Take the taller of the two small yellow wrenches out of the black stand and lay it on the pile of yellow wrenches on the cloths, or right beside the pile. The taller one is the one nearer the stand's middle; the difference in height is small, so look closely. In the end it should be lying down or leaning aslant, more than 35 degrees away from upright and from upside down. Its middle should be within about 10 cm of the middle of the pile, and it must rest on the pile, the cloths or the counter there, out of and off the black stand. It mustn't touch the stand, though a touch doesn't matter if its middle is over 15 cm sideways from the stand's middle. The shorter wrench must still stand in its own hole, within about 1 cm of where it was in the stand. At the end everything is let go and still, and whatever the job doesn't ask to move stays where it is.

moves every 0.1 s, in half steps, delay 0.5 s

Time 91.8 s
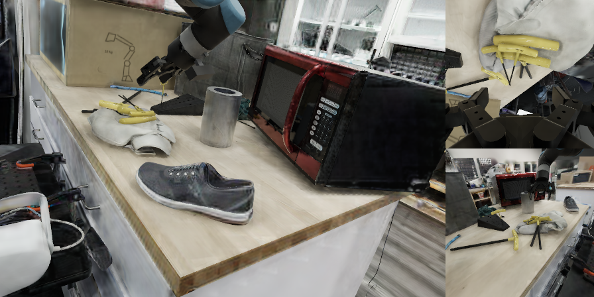C522 R458546458437571533454501411085

hold
hold
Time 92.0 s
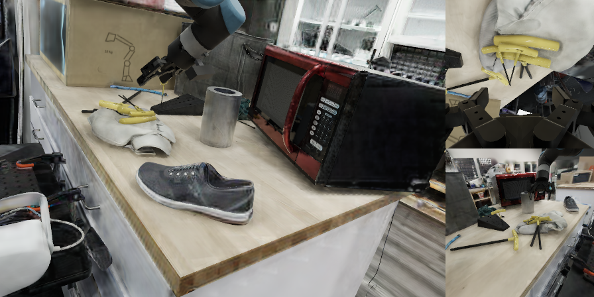C522 R458546458438571533454501411085

hold
hold
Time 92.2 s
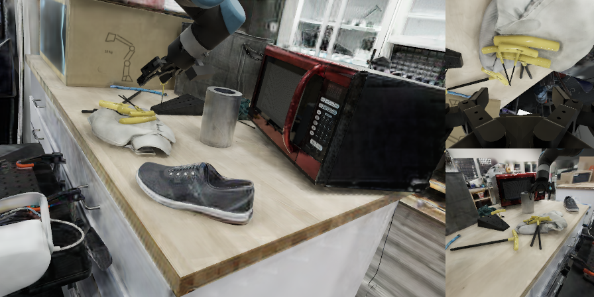C522 R458546458438571533454501411085

hold
hold
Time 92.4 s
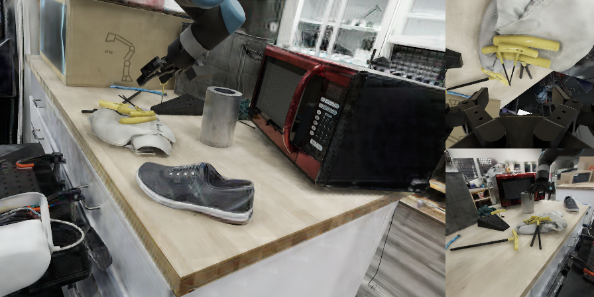C522 R458546458437571533454501411085

hold
hold
